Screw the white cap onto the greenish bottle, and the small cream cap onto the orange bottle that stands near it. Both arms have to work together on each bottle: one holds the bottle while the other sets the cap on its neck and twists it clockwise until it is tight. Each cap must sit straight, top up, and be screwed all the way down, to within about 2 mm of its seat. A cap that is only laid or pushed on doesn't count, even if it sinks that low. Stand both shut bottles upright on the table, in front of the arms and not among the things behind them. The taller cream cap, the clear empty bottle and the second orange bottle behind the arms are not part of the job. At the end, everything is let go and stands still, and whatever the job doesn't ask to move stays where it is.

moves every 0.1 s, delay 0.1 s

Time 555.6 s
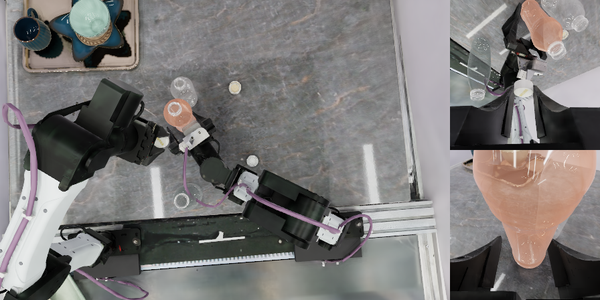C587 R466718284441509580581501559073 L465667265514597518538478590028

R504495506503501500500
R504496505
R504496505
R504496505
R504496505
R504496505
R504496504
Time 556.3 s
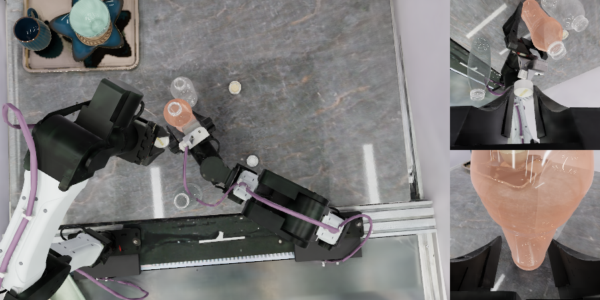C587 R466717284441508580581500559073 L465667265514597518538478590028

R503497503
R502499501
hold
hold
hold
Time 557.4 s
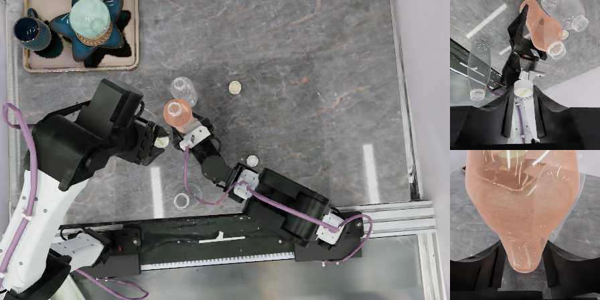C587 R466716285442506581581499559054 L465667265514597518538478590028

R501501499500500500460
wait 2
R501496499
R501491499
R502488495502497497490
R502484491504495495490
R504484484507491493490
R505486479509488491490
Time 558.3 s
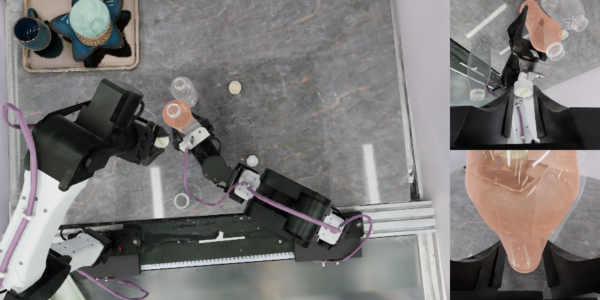C587 R467714284439506579579495561054 L465667265514597518538478590028

R505490477510487490490
R502489478511487491490
R499486481510489494490
R498487484509491497490
R498490486507492498490
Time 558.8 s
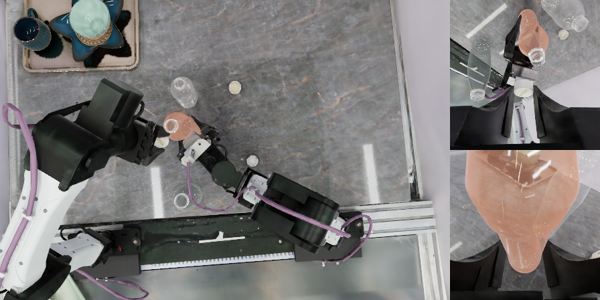C587 R469716279431508572569480569054 L465667265514597518538478590028

R498493488506493499490
R499497490504495500490
R499501492503497500490
R499503493
R500505493
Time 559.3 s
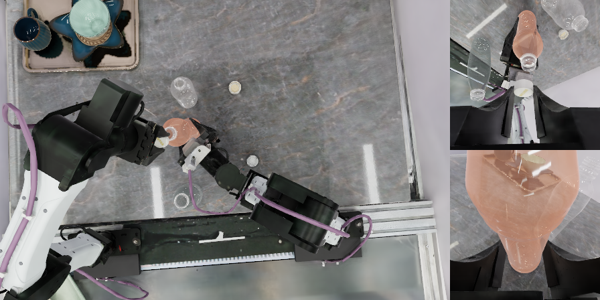C587 R468714277428504569566476571054 L465667265514597518538478590028

R500502493
R500500494
R500501494
R500502494
R500502494
R500502494
R500502494
R500502494
R501502495
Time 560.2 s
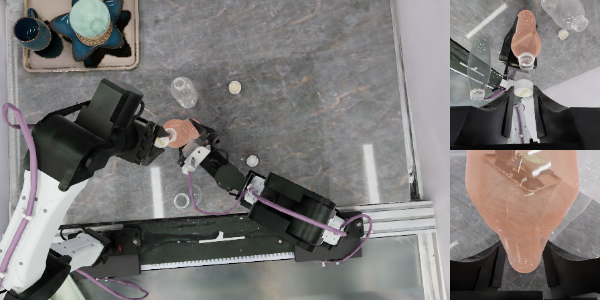C587 R468715277427504568566475571054 L465667265514597518538478590029

R502502496
R502502496
R501502496
R501501497
R501501497
R501501497
R501501497
R501501497
R501501497
R500500497
hold
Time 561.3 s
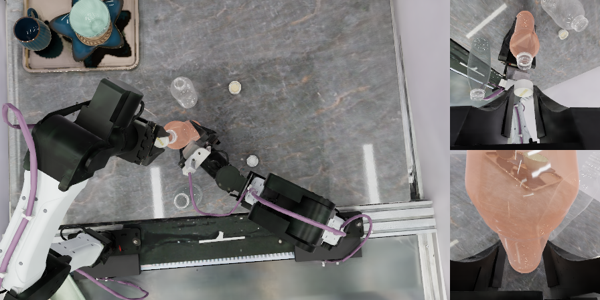C587 R468715276427505568565475572054 L465667265514597518538478590029

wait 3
L500503501
L501506501
L501507501
L501510502
L501512503
L501511503
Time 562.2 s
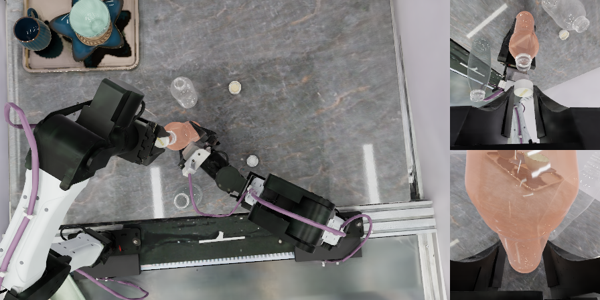C587 R468715275427505568565475572054 L465669265514597518538478590029

L501511503
L501511504
L501511503
L501511504
L501512504
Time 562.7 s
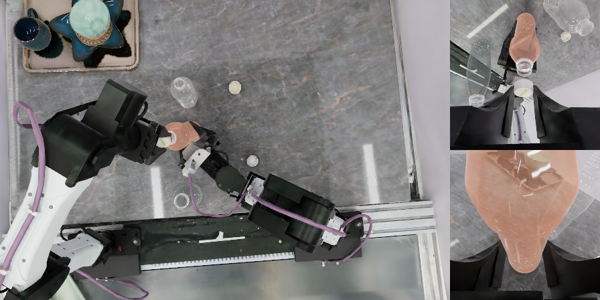C587 R468715275427505568565475572054 L465672265514597517538479590029

L501511504
L501511504
L501511504
L501511504
L501511504
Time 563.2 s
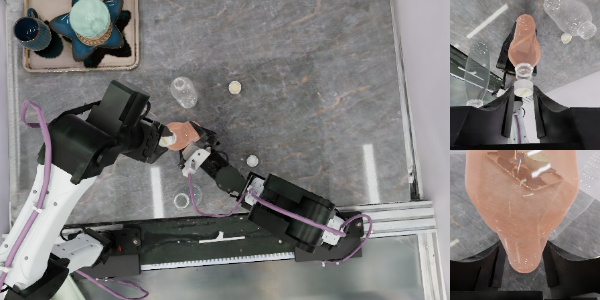C587 R468715275427505568565475572054 L465675266514598517538479590029

L502511504
L501511503
L501512503
L501512503
L501511503
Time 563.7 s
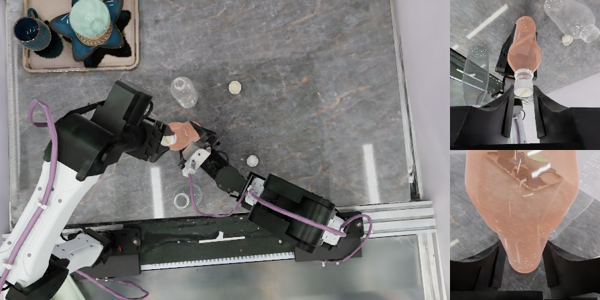C587 R468715275427505568565475572054 L466678266514597517538478590029

L501511503
L502512503
L501511503
L501508503
L501506502
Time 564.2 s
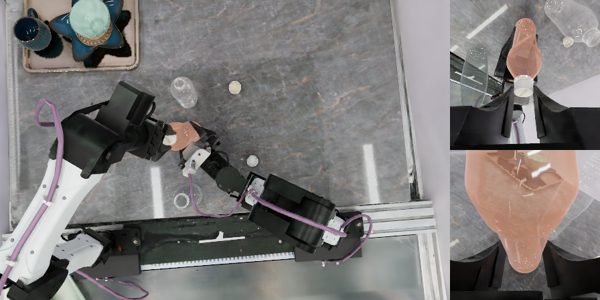C587 R468715275427505568565475572054 L466680267514597518538478590029

L501505502
L500505502
L500505502
L501505502
L501505502
L500505502
L501505502
L501505502
L501505502
L501505502
L500505502
L500505501
L500504501
